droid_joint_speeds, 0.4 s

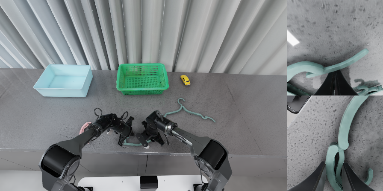R joints 44 108 -80 1 68 -84, 264 -50 13, 2 -1 -100, 79 62 1, 21. L joints -28 100 -62 -33 47 -70, 287 65 16, 6 -46 -89, 89 -38 26, 0. Camera -47 16 788, 63 -3 -78, -2 -100 2

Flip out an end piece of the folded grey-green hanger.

[0.00, 0.00, 0.00, 0.00, 0.00, 0.00, 1.00, 0.08, -0.20, 0.20, 0.60, 0.00, 1.11, 1.00]
